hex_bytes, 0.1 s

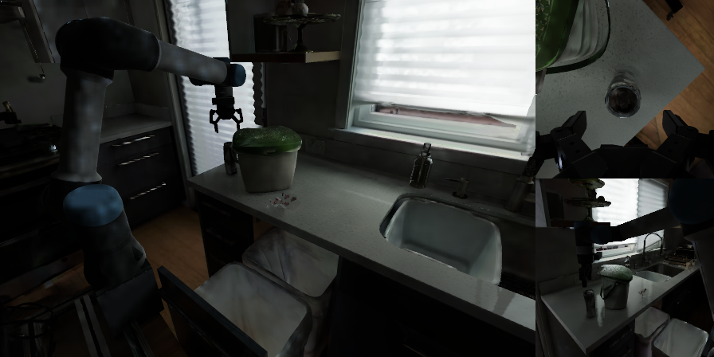R -190 329 1158, 0 100 -1, -100 0 -8, 85. Camera 543, -1 44 90, 100 2 0

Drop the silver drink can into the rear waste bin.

8037FC8BF800800848000
